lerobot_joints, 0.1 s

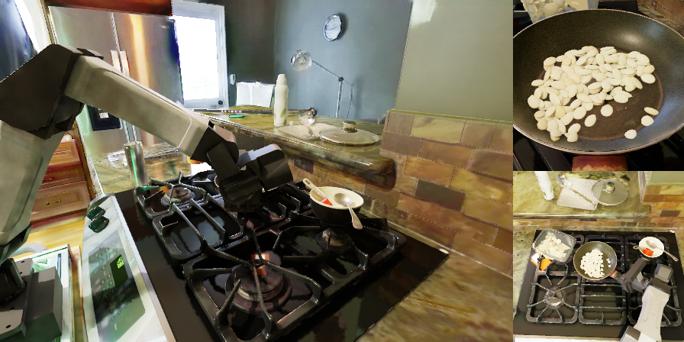R joints -27 122 90 -38 -63 -67, 460 -86 85, 55 72 -43, 80 -60 0, 27. Camera 173 -548 381, 53 77 -36, 82 -57 -1
{"j1.pos": -27.1, "j2.pos": 121.9, "j3.pos": 89.9, "j4.pos": -37.7, "j5.pos": -62.8, "j6.pos": -67.4, "grip.pos": 36}

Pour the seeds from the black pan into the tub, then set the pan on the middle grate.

{"j1.pos": -27.7, "j2.pos": 113.6, "j3.pos": 86.7, "j4.pos": -34.7, "j5.pos": -61.9, "j6.pos": -57.8, "grip.pos": 0}
